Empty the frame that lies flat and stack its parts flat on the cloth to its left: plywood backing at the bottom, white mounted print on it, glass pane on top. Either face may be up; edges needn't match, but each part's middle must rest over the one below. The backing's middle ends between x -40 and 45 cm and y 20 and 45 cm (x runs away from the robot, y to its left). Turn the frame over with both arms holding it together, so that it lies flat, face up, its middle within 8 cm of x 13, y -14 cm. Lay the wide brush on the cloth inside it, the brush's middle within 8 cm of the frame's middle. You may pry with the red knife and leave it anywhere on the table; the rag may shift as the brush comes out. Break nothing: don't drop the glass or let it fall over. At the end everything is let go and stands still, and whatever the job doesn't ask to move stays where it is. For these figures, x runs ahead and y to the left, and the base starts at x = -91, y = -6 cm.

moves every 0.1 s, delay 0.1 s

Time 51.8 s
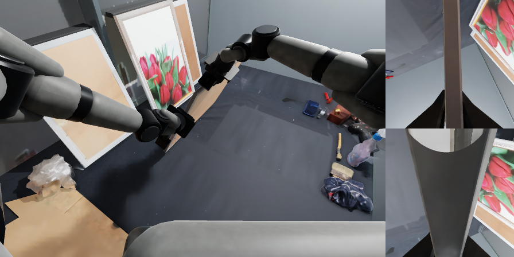C546 R516598402476589538424458551013e573541307 L491618381525551582423459549014e438528298

R491513497508500510490 L488516505507501509490
R498514496506499508490 L495517503506500507490
R502519496508500510490e516523489 L501521501507500508490
R505524494508500510490e516526487 L501525500507500508490
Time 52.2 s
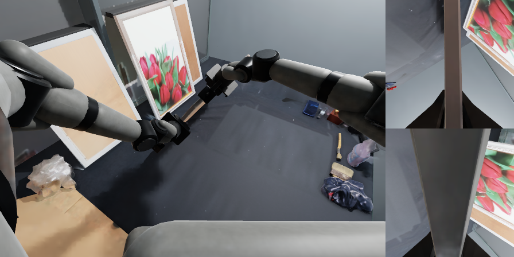C546 R515607400466582546431445547013e579548304 L487627382521547586430446547014e440533300

R509525492506500510490 L506523497506500507490
R513524493506501510490 L511522495506500508490
R514521494506501509490 L511519495506500507490
R516523493506501509490 L512519494506500507490
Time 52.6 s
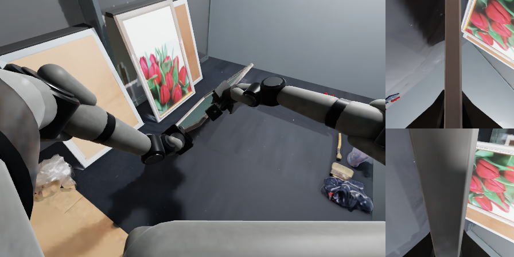C546 R519618396457573553438433542013e586556298 L489636380516542590437435542014e445541302

R515524492507500510490 L514521492506500508490e521516507
R513519493505500508490 L512516494505500506490e520513506
R513518494505501508490 L513514495504500506490
R512516495506501509490 L513513495505500506490
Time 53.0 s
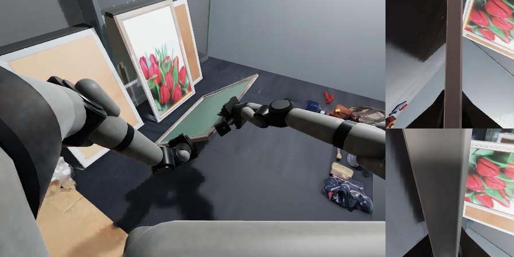C546 R525628392449564558446424537013e590562293 L493643378512537592446425537014e452546304

R511515494506500509490 L511513495505500506490
R506506498503500505490 L507507497503500503490
R503505499502500505490 L506506498502500502490
R503505500503500505490 L505507497503500503490
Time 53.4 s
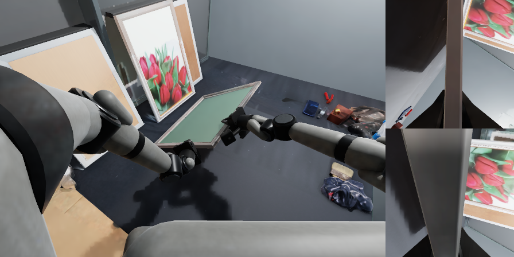C546 R529634389445557561452419533013e590567291 L495648376509533594452419533014e456551305

R504505500504500505490 L505507498503500503490
R502503501503500505490 L504505499502500502490
R501502501503500505490 L503504499502500502490
R501501502503500504490 L503504499
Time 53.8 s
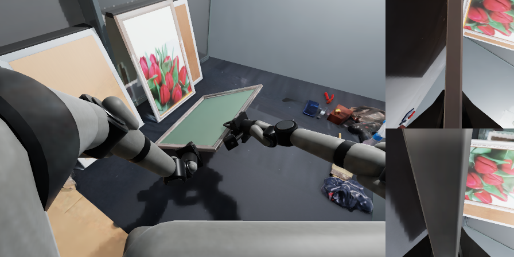C546 R531638388443553562455416531013e590569290 L497650375508531595455416531014e458554305

R502501502503500504490 L503504500502500501490
R502500502503500504490 L503504499502500502490
R501499503503501504490 L502503499
R499496503502501503490 L502501500
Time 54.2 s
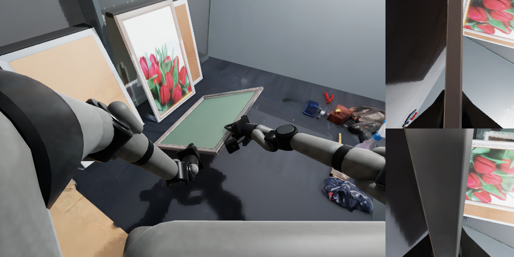C546 R532640387441550563458414529013e589571289 L498652375507529595458414529014e460556305

R499495504
R498494504
R498494504
R498494504
R498494504
R499495504
R499496503
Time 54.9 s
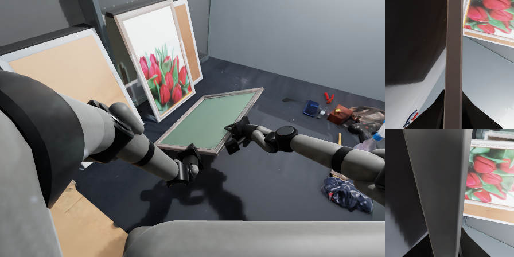C546 R532641387441550564459414529013e589572289 L498653375507529595458414529014e460556305

R499496503
R500497503
R500497502
R501498502
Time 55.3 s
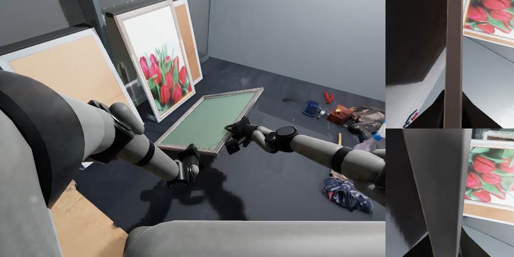C546 R532640387441549564459413529013e589572289 L498652375507529595458414529014e460556305

R501498502
R500498502 L500500501501500499529
R500498502 L500500501501500500529
R500498502 L499501501500500501523
L500502499499500501505
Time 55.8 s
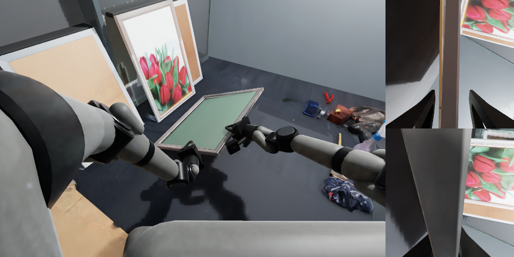C546 R533641387441549564459413529013e589572289 L498652375507528596457414528039e460556305

hold
L500502499
L500502499
L494502489
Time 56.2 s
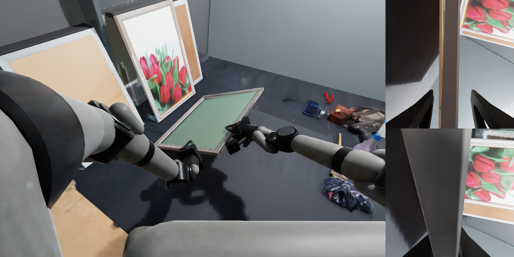C546 R533640387441549564459413529013e589572289 L498652375507528596457414528041e460556304

L487501479
R502503500 L481502471
R503507498 L474501473
R506516496 L474489473499496501500
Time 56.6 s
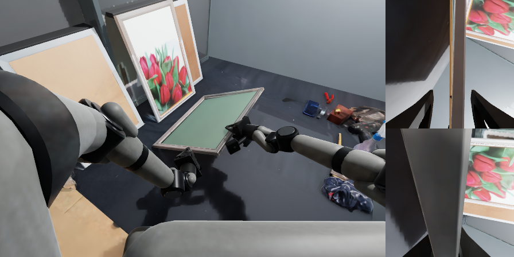C546 R533640387441549564459413529013e589572289 L494653366507529595458414529041e456554304

R507524492 L474481470497493501500
R508536488e489522495 L471475475497491502500
R509545485e483526495 L466474480497491504500
R508554482497499499490 L467473484497492504500e471473489
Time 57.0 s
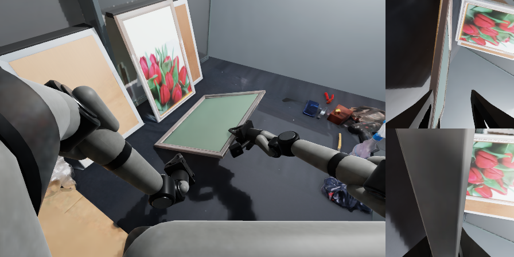C546 R538646388441545567461412526013e585576289 L486646354499534594456415530041e448545303

R504560480496498498490 L469472487497492503500e469475485
R497548483495498497525 L469472493498492502500
R488533486495497498523e475517501 L471472496498492503500
R485522492496497498536e479517498 L474473499498493503500
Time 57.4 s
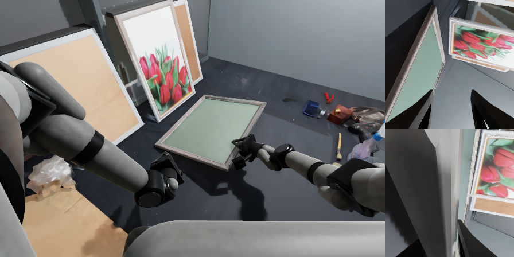C546 R543663385443549566459413528028e574582293 L474635349488538592456415530041e438535298

R481519496497498498520 L477476499497494502500e480480483
R478517496496497498527 L479479500497495501500e479485482
R476514497496497499518e481516497 L481482500498496500500
R477513498496496498525e484513497 L485487499498497501500
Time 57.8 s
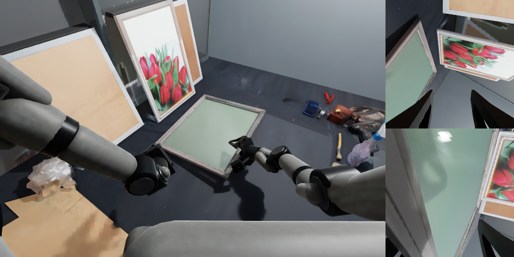C546 R542669385446555564454417532070e566586293 L467625350480540589456415528041e432526293

R480513499497497496517 L488490501498497501500
R483511498496497496508 L493495499e491499491
R487510497495497496500 L496497499e490503492
R495507496495497493500 L498500499
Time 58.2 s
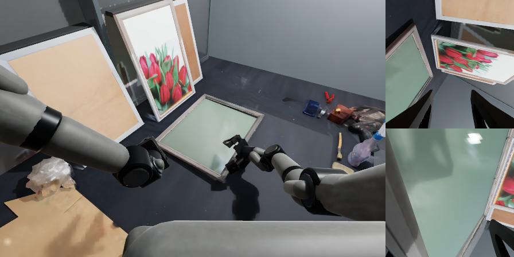C546 R539673384449561561450422536091e561587294 L463619351477540589457414527041e430522289

R499506494494497491500 L498506494
R503505490493498490500 L499503496
R505505487493498489500 L498499499
R507504486492497489500
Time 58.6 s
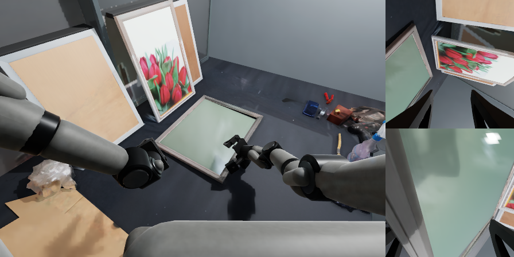C546 R545676382456570556442430541090e565582297 L466622348476541588456415528041e433525287

R508506487492497489500e498480510
R509509482491497489500
R513511479492498490500
R512505480488499490500
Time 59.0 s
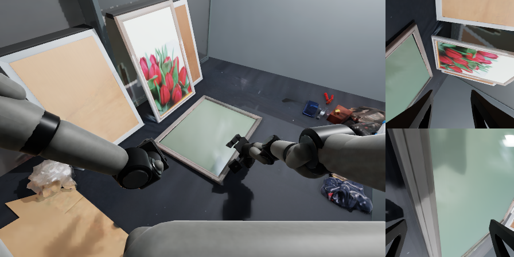C546 R549676380465579551434441546090e564570305 L466623348476541588456415528041e433525287

R507499481484500490500
R502493483483502490460 Le496503498
R502493481482503489460e481472508 Le496503498
R503498473480503489474e481478506
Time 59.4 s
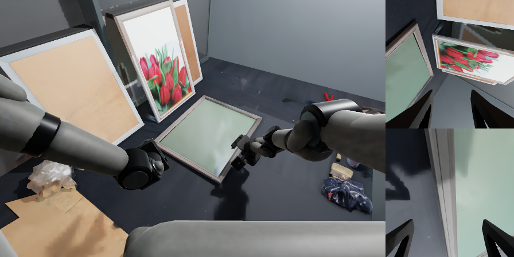C546 R553673376478591536430460559065e561560309 L467623348477541588456415528041e433526287

R506501469480503488494 L499498500
R507505465480503488500
R505507462480503489500
R504509462482502490500 L501498500
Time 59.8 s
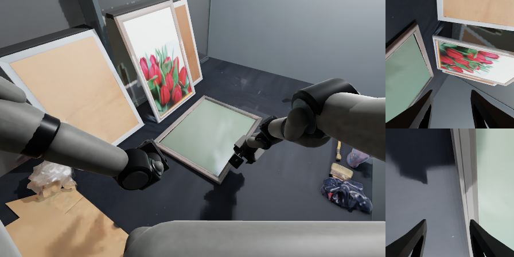C546 R556672367494599513431486571047e556552311 L467624348476542588456415529041e432526287

R504510462484502491500 L500497502
R503509473490501495500 L501498502
R501508481494499498500
R503507486496498498500 L502500500
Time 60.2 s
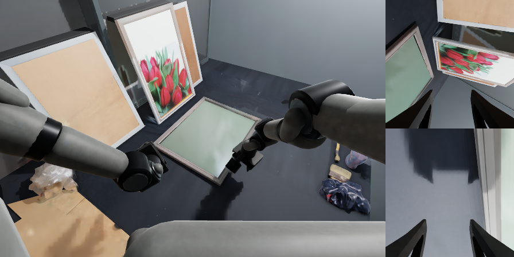C546 R555674358502600500433502574047e554552309 L464625346475542587456415529041e431527285

R503507486496499498500
R503507487497499498500
R503507488497498499500
R503506490497498499500
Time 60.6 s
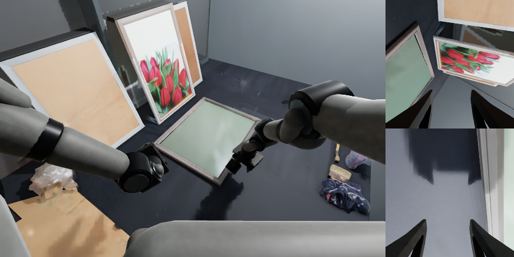C546 R555675357502600498433503574047e554553309 L465625345476542587456415529041e431527285

R502503494
R501500497
hold
hold
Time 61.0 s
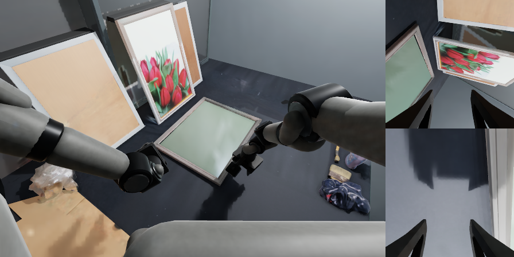C546 R555676355503600496433505574047e554554309 L465626346476542587456415529041e431527285

R503499503501500499500e501499500
R510497510502501498500e503501499
R517495521504503497500e507504498
R527493530506505495500e511507497
R534492533508507494500e515510496
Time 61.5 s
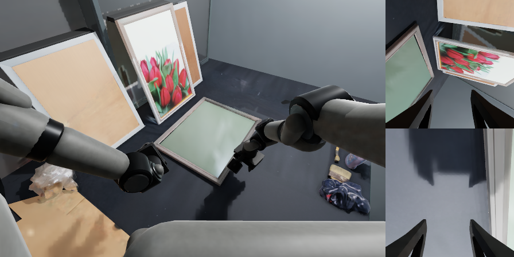C546 R558675361506600500433504574047e556555308 L465626346476542587456415529041e431527285

R535490534508507494500e517512494
R532487535508506495500e519514492
R527486533508505495500e521516490
R521487526506505496500e523517489
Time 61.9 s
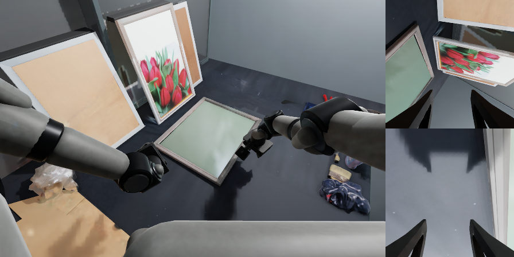C546 R571670376514598511439500579047e562560306 L465626346476542587456415529041e431527285

R513490517504504498500e524516487
R505493509503502499500e524516486
R495498498501500501500e524515484
R487501488498500502500e524514483
